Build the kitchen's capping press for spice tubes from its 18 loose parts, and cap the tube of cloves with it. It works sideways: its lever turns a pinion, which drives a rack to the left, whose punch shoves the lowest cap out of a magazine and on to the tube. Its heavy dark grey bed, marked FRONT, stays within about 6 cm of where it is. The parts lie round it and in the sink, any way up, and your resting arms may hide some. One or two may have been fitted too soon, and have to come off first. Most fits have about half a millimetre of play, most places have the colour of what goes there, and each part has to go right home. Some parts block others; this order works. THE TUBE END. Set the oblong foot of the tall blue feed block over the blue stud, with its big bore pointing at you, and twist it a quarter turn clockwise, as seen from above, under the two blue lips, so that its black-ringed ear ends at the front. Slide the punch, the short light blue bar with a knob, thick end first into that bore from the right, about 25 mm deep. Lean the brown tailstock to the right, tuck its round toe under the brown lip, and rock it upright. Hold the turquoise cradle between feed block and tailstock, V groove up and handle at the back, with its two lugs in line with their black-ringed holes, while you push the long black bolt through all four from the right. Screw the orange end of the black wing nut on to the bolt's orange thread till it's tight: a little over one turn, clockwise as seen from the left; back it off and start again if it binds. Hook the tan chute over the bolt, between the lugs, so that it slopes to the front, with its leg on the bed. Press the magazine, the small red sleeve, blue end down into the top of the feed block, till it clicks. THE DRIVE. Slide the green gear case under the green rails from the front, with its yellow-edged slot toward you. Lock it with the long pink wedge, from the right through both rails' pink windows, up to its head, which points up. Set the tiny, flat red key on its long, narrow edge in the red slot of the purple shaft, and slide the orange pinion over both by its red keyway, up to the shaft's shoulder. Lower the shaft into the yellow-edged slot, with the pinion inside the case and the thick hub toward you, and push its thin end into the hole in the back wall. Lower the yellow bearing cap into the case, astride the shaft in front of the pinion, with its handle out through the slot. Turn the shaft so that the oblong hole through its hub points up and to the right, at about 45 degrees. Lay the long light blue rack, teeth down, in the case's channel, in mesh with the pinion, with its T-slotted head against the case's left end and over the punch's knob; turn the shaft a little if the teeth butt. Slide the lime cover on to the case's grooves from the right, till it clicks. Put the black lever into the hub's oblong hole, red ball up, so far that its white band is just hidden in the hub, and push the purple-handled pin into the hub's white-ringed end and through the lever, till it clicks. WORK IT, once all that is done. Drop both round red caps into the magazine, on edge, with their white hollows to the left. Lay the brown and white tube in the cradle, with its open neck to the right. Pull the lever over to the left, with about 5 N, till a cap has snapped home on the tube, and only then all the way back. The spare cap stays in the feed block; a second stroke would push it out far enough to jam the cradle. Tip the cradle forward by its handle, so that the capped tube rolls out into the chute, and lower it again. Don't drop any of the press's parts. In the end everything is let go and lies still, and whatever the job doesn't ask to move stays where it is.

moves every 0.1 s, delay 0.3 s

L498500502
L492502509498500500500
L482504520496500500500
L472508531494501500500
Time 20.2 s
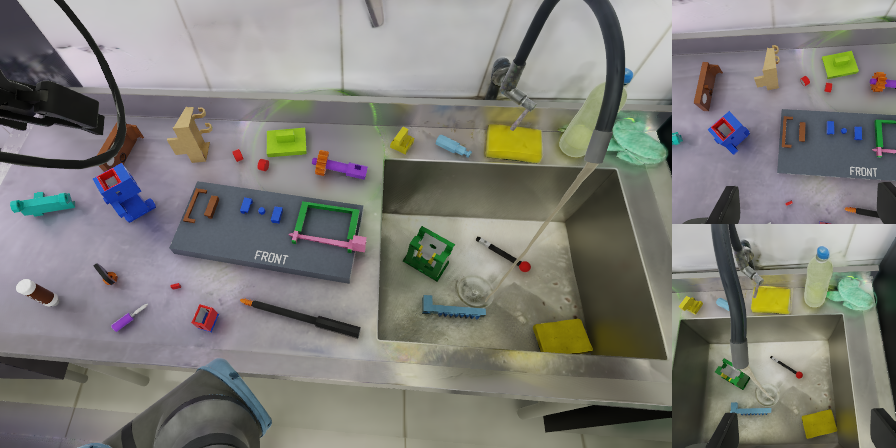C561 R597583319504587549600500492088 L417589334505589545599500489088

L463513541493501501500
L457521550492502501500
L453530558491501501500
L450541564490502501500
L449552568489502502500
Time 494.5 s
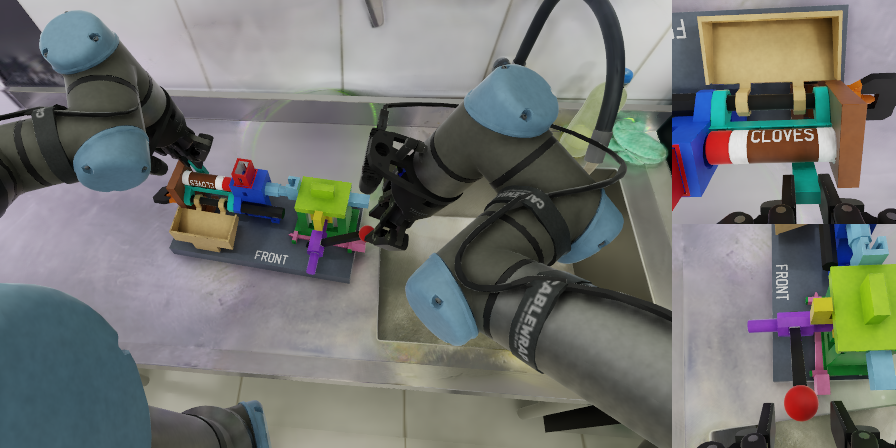C561 R506647330459591508519500598041 L427651367505596526402500520018

L498497492511500498490
L498497490514500498490
L498498492512500498490
L498498492512500498490
L498499493510500498490
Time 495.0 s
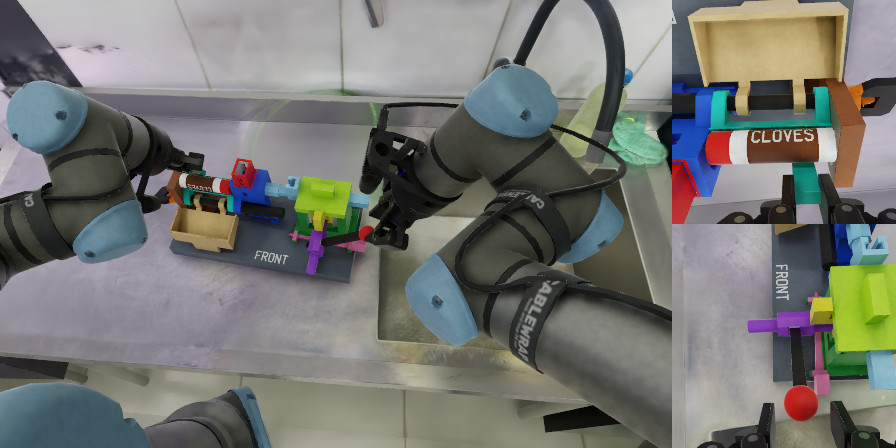C561 R506647330459591508519500598041 L426649364510588547402500520018

L499499493510500498490
L499500496506500499490
L499500495506500499490
L499500496505500499490
L499500495506500498490
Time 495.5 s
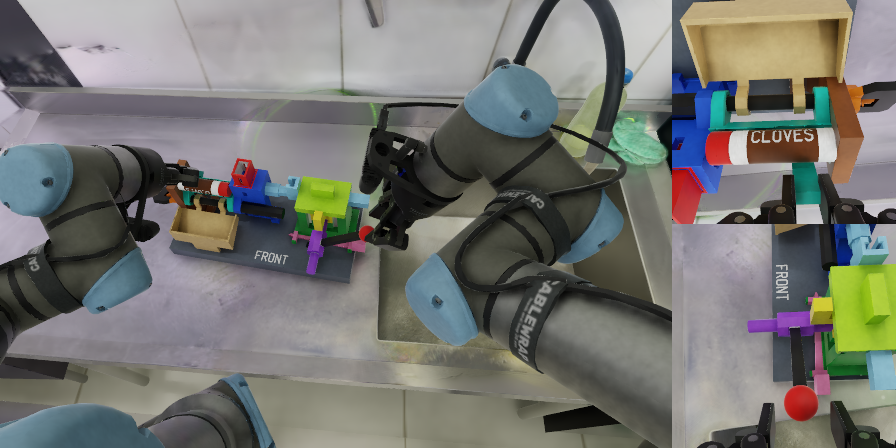C561 R506647330459591508519500598041 L426649361512579560402500520018

L499500496506500498490
L499500496506500499490
L499500496505500499490
L499500496504500499490
L499500497
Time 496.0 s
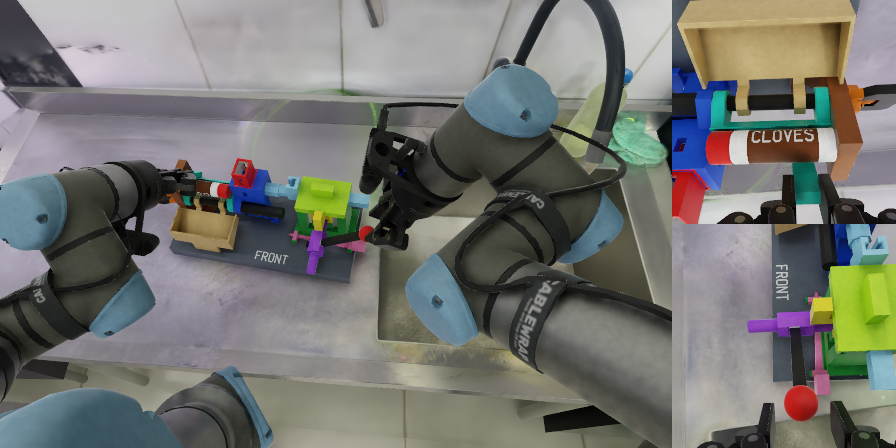C561 R506647330459591508519500598041 L426649359514573567402500521018

L499500498503500500490
L500501498503500500490
L499501497504500500490
L499501497504499499490
L499501497504500499490
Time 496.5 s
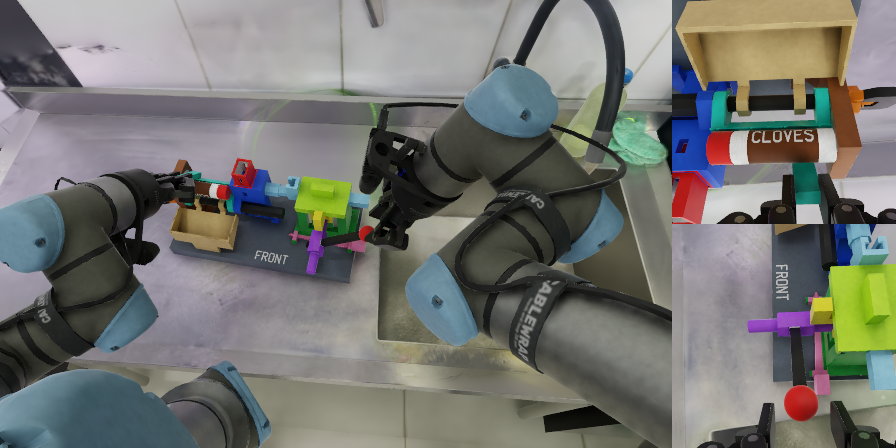C561 R506647330459591508519500598041 L425649358515569571402500521018

L499500497504500499490
L499501497503500499490
L499501497503499499490
L499501498504500499490
L500500498503500499490
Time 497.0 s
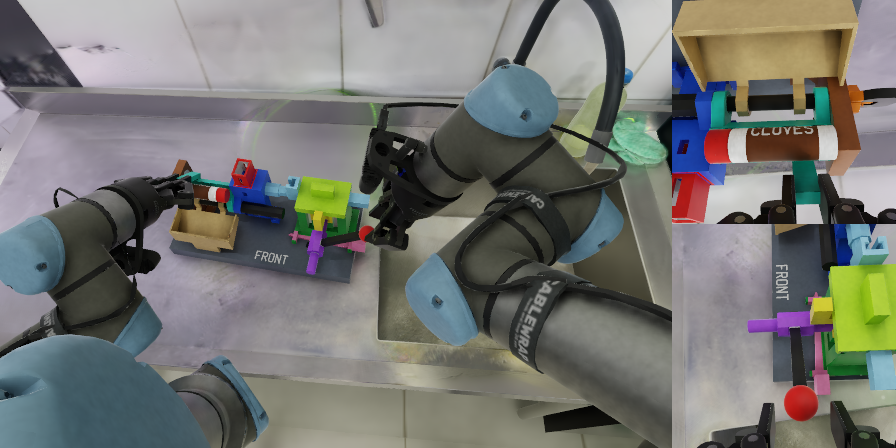C561 R506647330459591508519500598041 L425649357516565575402500521018

hold
hold
hold
hold
L501500504494500502490
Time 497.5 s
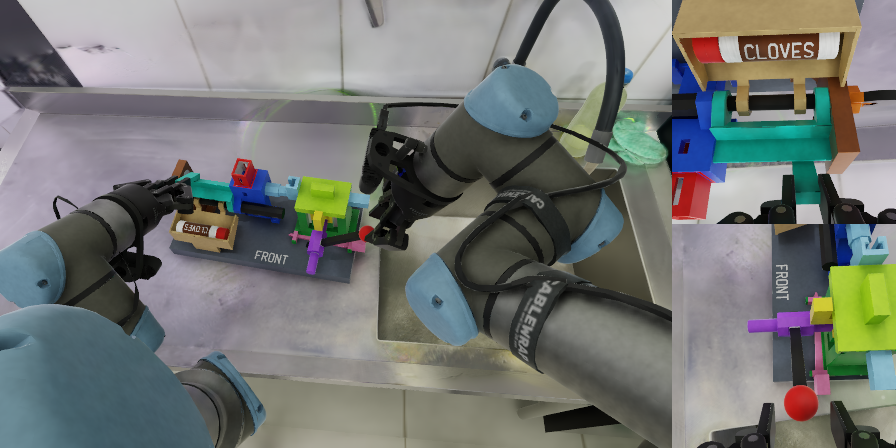C561 R506647330459591508519500598041 L425649356516561577402500520018

L501500508487500503490
L502500512481500504490
L502501512480500504490
L503501513480500504490
L503502513480500504490
L502502509486500502490
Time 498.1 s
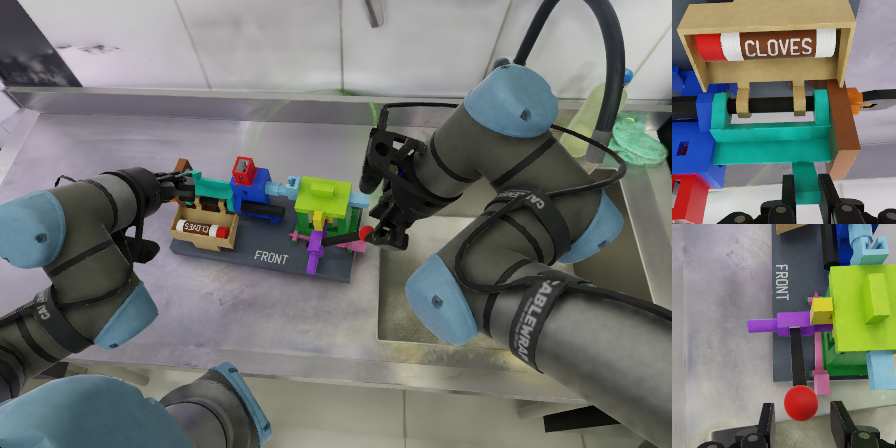C561 R506647330459591508519500598041 L425649359514573567402500520018

L502502508488500502490
L502503507488500502490
L502503509486500503490
L501504508487500503490
L501504507489500502490
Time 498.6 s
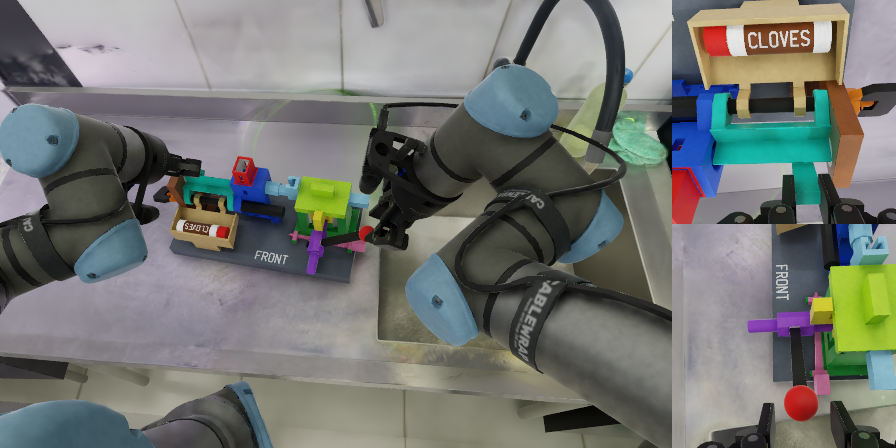C561 R506647330459591508519500598041 L426649364509589545402500520018

L501504506489500502490
L501503505490500502490
L501503505491500502490
L501503504492500502490
L501503504493500501490
